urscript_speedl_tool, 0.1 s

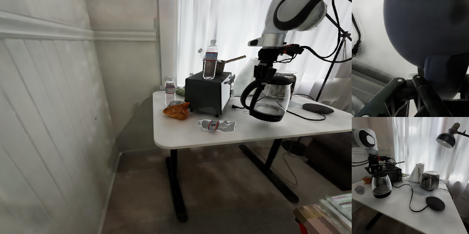R 400 181 669, -1 100 -1, -1 -1 -100, 38. Camera 381, 0 46 89, 100 0 0

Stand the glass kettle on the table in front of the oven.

speedl(in_tool([-0.009, 0.002, 0.095, 0.00, 0.00, 0.00]), a=5)
rq_move(255)
